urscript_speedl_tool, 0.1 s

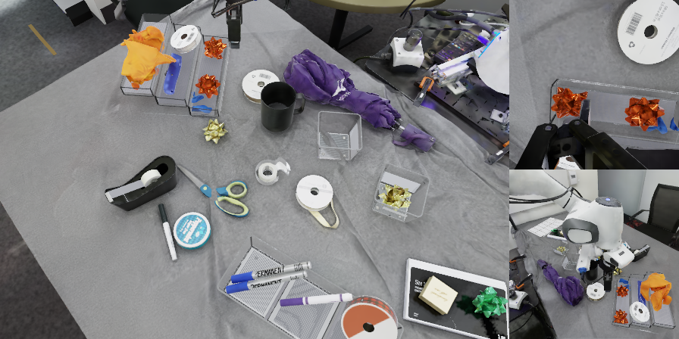R -44 621 684, -2 100 3, 1 3 -100, 81. Camera 777, 0 89 46, 100 0 0

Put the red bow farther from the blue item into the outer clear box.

speedl(in_tool([-0.092, -0.097, 0.057, -0.01, 0.01, 0.14]), a=5)
rq_move(6)
